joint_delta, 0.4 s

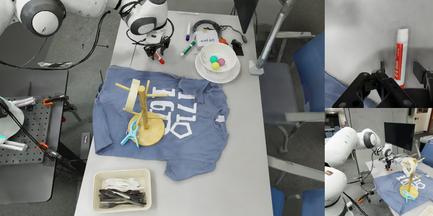R joints 38 65 -11 -70 14 134 86, 637 372 15, -1 0 -100, 88 47 -1, 54. Camera 597 -419 997, 4 44 -90, 100 -7 1

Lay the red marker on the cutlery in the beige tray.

R497506502509500498494495
